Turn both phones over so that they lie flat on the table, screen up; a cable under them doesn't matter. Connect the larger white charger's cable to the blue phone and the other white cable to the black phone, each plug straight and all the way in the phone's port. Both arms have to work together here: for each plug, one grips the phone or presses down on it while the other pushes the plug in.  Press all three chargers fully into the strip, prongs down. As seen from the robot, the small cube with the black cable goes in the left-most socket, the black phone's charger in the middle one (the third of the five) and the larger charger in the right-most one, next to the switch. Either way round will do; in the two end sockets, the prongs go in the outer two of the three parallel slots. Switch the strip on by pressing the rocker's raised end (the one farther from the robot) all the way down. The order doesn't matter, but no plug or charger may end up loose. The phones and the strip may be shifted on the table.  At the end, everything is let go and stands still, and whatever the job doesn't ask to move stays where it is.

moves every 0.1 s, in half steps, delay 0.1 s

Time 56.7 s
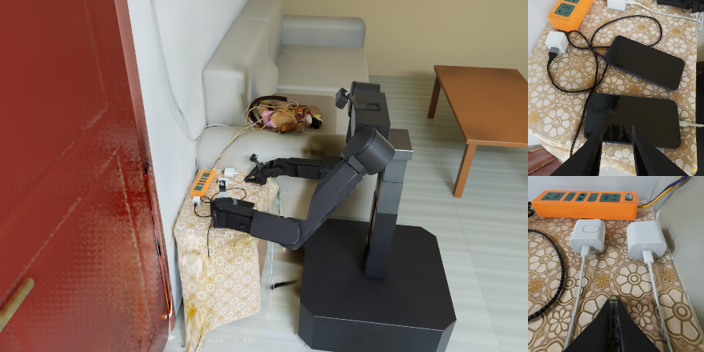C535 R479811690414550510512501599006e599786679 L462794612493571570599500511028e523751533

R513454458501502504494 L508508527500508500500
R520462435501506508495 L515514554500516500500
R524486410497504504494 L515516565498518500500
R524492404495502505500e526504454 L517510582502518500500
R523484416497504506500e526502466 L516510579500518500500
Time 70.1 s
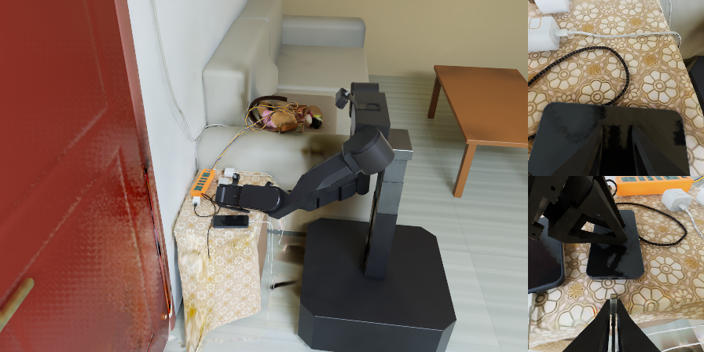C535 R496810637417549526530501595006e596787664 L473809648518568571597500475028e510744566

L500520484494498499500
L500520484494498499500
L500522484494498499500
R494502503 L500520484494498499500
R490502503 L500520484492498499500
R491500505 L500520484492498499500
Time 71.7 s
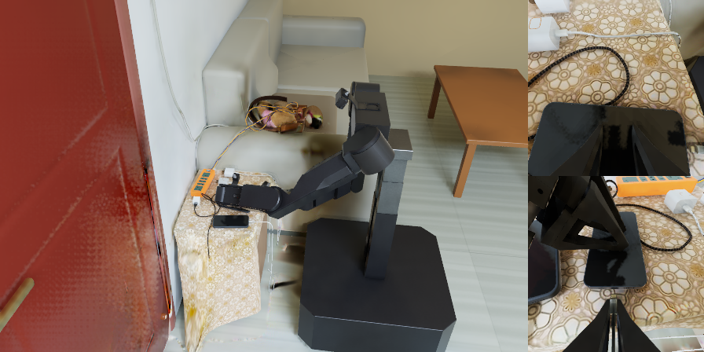C535 R492811638416549525530501596006e590786669 L473809648518568571597500476028e510744566

L500520482494498499500
L502520484494498499500
L500520482494498499500
R496498503 L500520482494498499500
R495496505 L502520484494498499500
R491496505 L500520482494498499500
R489494506 L502520482494498499500
R487496506e476496513 L502520482494498499500
R487498506e474496516 L500520482494498499500
R485498506 L502520484494498499500
R484496504 L502520482494498499500
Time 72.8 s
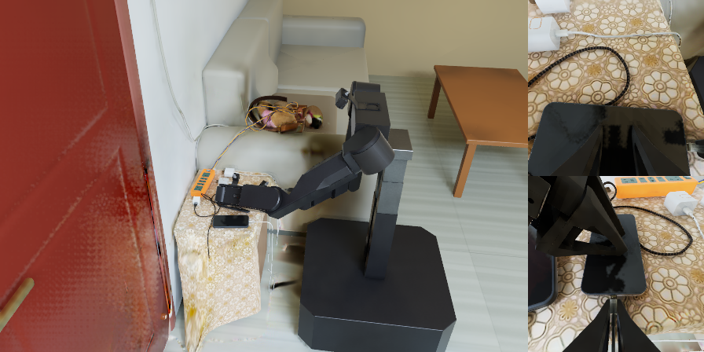C535 R491811639417549526530501595006e587786671 L473809648518568571597500476028e510744566

R484496504 L502520482494498499500
R483494506 L502520482494498499500
R485494506 L502520482494500499500
R486494504e481496509 L504520481494500499500
R488494504e481496509 L504520481492500499500
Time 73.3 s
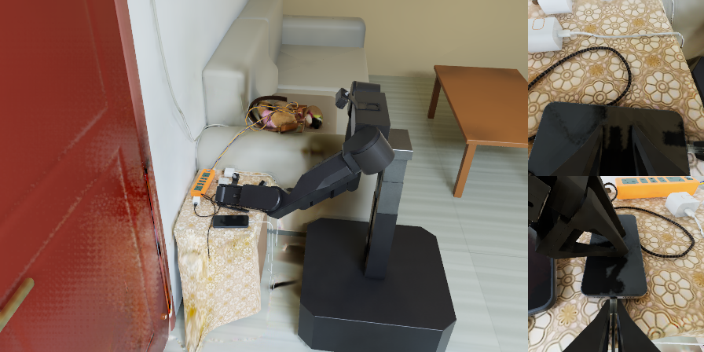C535 R489811639417549526530501595006e586786671 L473809648517568571597501476028e510744566

R489494506 L504520481492500499500
R493496505 L504520481494498499500
R493496505 L504520481494498499500
R493494505 L506520481494500497500
R495496505 L506520483
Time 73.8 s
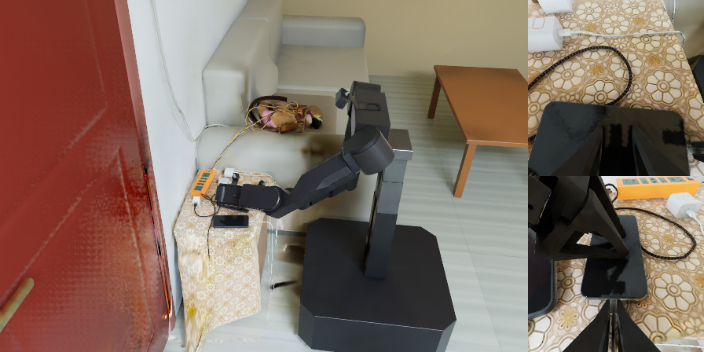C535 R489811639417549525529501596006e585785672 L472809648516569571597501476028e510744566

R494496503 L506520481494500497500
R494496503 L506520481494500499500
R494496503 L506520481494500499500
R500496502500502502514 L506520481494500499500
R504496499500502502506 L506520481494500499500
R508494497500502500514 L505490479494500499500
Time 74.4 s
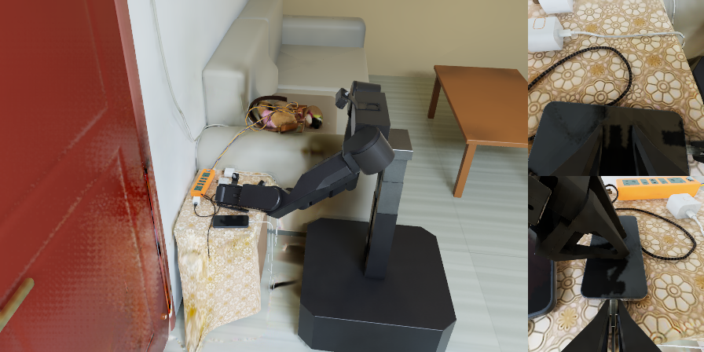C535 R488810639416548526530501595011e585785672 L472809648517568571597501476029e510744566

R511500492500500498508 L503460477494500499500
R511498492500498500506 L500452484
R513472490 L476444457
R515446490e486496518 L466442430
R507434489e478494519 L454448411
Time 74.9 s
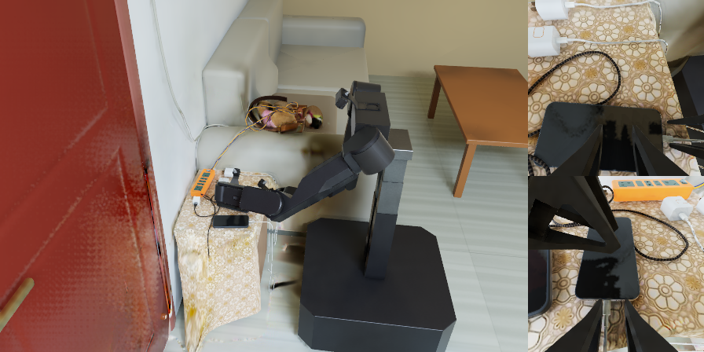C535 R490808641418550528531498595021e584785673 L474802644520570568597497474029e511745561

R494436489497496506500 L452450414501496504500
R497452490 L455446433501498506500
R491464493 L452440440503498508500
R481468496 L455440433503498506500e481446448
R476468501500498500500 L454446429501496506500e481444448
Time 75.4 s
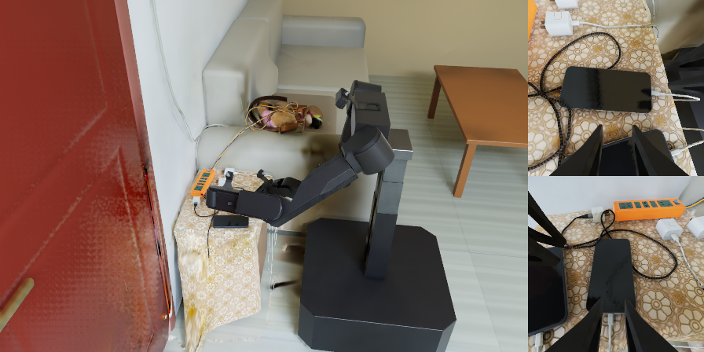C535 R488797640417549527531500595021e578784676 L469794629521569569597496475029e510741550

R462480503498492498509 L453456417493498509500
R446492507497488496509 L460454425499498506500
R444500516497492494506 L463456430
R438506520499494492507 L458454425497496504500e485438462
R438514516499490490506 L455456419497496504500e483428464
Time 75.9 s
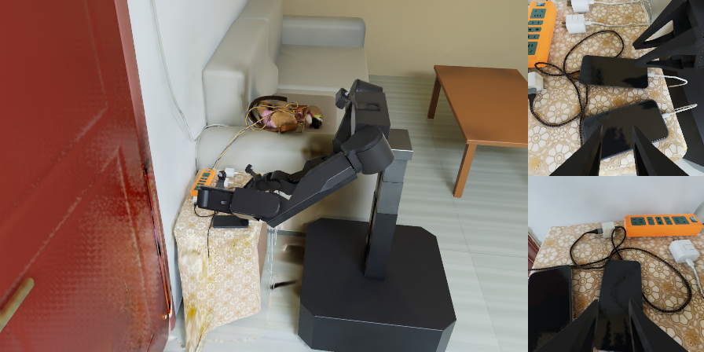C535 R475793641416551519522500598031e568780680 L463785616520569569597498474029e507732542

R438516518501492492500 L454458415495496505500
R436514523501494492506 L466472442497494504500
R436518517499492490506 L480484470498494502500
R438514520501492492500 L490490485e495474491
R436516523501492490507 L490490487e493468491
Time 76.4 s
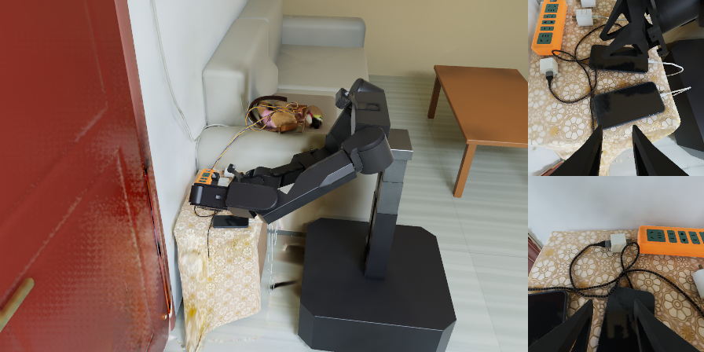C535 R459795643418557510511500599040e557774683 L458780607519569569597498475029e505723538

R436520521499492490506 L486492474493500505500
R442518520499494492500 L485482476
R468516514499498494500 L488484487
R477518507499498492507 L496490499
R478520499497496492507 L500496502
